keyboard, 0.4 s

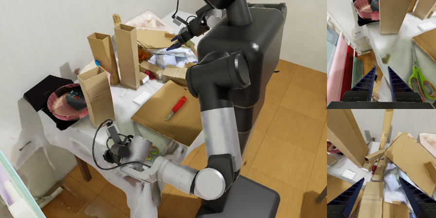R 34 736 1255, -78 59 18, 26 4 97, 103. L -200 870 656, -42 64 65, 84 0 54, 37. Camera 928, 0 70 72, 100 0 0

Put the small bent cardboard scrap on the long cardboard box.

L> f6 s1 l1 x1
